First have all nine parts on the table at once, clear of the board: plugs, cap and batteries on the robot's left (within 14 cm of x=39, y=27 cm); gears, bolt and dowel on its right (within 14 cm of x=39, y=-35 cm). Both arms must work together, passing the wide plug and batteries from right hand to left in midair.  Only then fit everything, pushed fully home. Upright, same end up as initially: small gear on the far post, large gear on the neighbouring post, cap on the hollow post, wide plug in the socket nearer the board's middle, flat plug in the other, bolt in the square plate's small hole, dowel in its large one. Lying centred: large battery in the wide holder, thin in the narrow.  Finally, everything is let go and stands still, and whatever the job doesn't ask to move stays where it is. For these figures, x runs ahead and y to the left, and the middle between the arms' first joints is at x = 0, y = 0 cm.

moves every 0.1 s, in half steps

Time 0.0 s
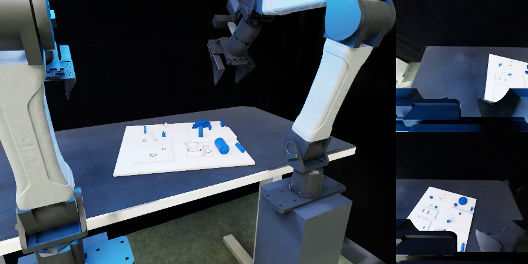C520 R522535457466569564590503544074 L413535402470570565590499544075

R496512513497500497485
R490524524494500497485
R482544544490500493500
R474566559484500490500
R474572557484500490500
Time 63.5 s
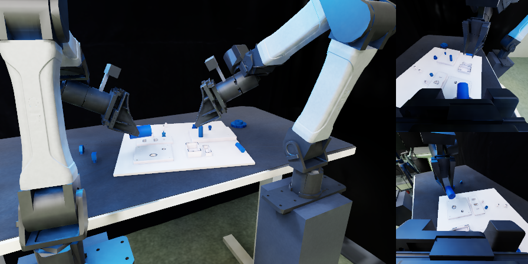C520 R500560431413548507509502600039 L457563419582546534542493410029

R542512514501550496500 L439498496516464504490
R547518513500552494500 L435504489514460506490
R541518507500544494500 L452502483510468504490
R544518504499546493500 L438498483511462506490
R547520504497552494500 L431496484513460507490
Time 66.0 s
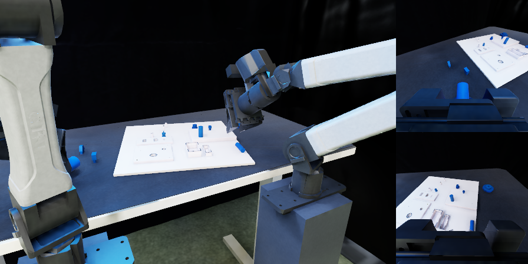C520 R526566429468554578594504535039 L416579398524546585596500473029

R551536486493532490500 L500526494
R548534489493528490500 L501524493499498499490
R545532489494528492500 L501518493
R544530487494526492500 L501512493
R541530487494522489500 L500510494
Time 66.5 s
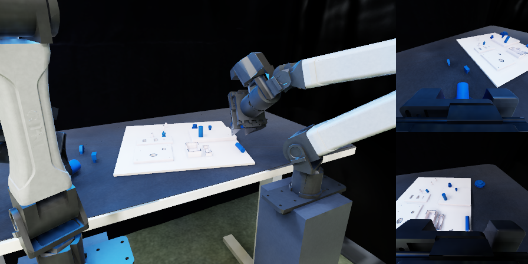C520 R530567428479556580597505522039 L416581398524547585596499473029

R537528489494518489500 L500510494
R533524490496514490500 L500510494
R528522492497510492500 L500510494
R525520492497508492500 L501508496
R523522492496506490500 L500504497
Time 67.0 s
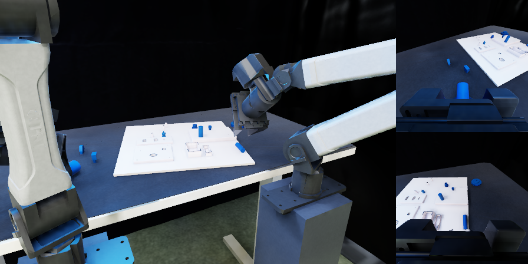C520 R531568428483557581598505517039 L416582397524546586596500473029

R523522492497506489500 L500504497
R520520492496504490500 L501504496
R516518493497502492500 L501504496
R511512497 L503504497
R504506499 L503504497
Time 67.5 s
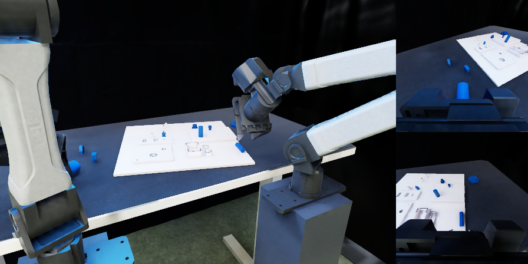C520 R534570427487559580599500515039 L416582397523546586596500474029

L503504497
L503504497
L503504497
L503504497
L503504497
L501504499
L501504499
L501504499
L501502499
L501504499
L501502499
hold
L501502499
L501502499
hold
R501512513501494501500 L500498500500500500490
R504524524501490501500 L496494501501500501490
R501532530501488501500 L496496501501500501520
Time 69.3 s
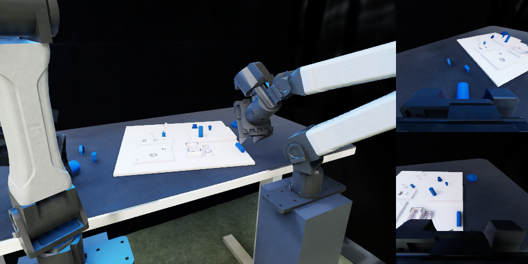C520 R537574428489559580599499514039 L416582397523546586597500474029

R487524530501486504500 L497496503501500501520
R472514528503484506500 L497494503501500501519
R470510527504486507500 L499488504
R475508523504490507500 L499484507507504504500
R477504520504492507500 L500482508508504503500
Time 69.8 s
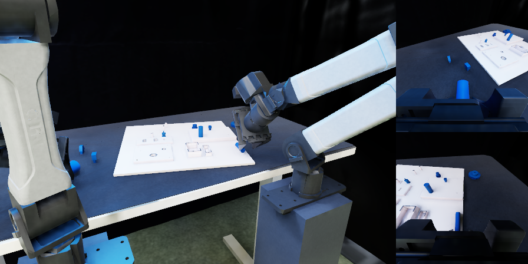C520 R536580431487560579598497518039 L415583396522548585597498475049

R479500521506494508500 L500482508508504503500
R482504518504494507500 L500482508508504503500
R486506517503496506500 L499482507508504503500
R486504514503496506500 L499484507507504504500
R489498511503496506500 L496486507507502504500
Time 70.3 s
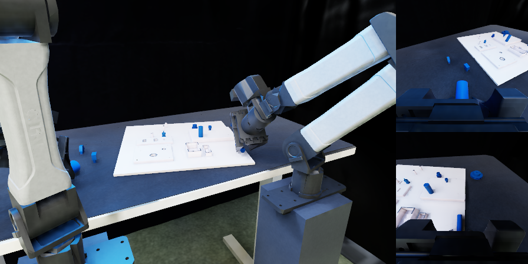C520 R534582433486560579598498519039 L416583396523547585597498475049

R490494510503496506500 L496486507506502506500
R492494508501496504500 L494488506504502504500
R494496506 L494492506
R494498506 L496496504
R494496503 L494496503
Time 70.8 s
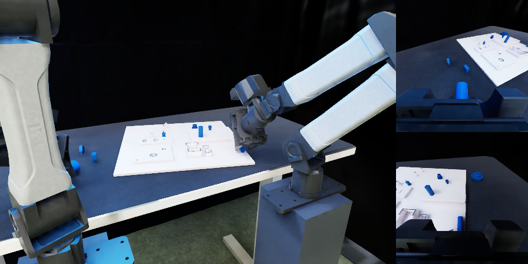C520 R534582434484559579598499520039 L416582397524546585596499474049

R494498503 L494496503
R496498501 L494496503
L496496504
L496496504
L496496504
L496496504
L496498504
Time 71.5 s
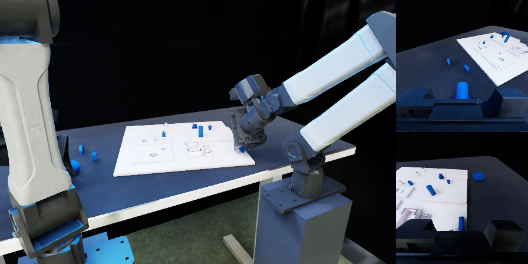C520 R533582434483559579598500521039 L416582397524546586596500473049

L497498503
hold
hold
hold
R500498500501500501461
R500498500501500501461
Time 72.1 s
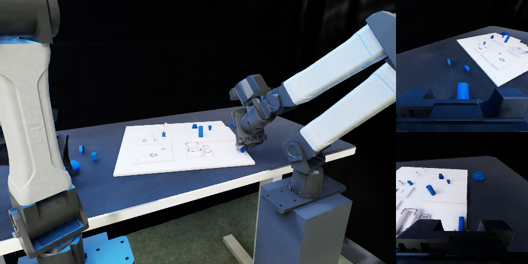C520 R533582434483559579598500521017 L415581397524546586596500473049

R500498500501500501476
R500498500501500501489
R500498500501500501489
R500498500501500501489
hold
hold
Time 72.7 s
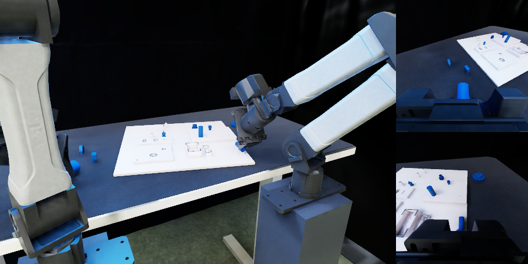C520 R533581434482558579598501521011 L415581397523546586596500473049

hold
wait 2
R501480499 L499478493
R501458499 L496454487
R490442499499490499490 L504424484500504500490
R476430501497478497490 L516410482500510497490
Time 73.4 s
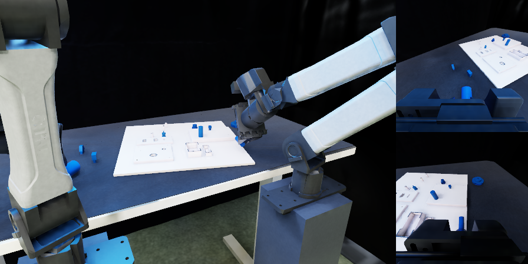C520 R532575435480556581597502523011 L412572398521544587596506474038

R467446499496466496490 L551436497496526490500
R465468493493456493490 L582470511492538483500
R473490487492462492490 L582504506487534482500
R467492487493458493490 L590512511489540480500
R458486491494454494490 L586512516489542483500
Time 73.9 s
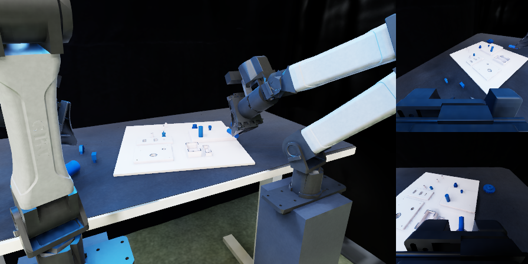C520 R527571435465557574591501542011 L421562403537542582589507456039

R463484494496462496490 L568508514490534484500
R458480497499458496490 L575498521493540487500
R453478499500454497490 L578496521493542487500
R459478501501462499490 L566502516493534487500
R455474503501460501490 L575502516493538487500
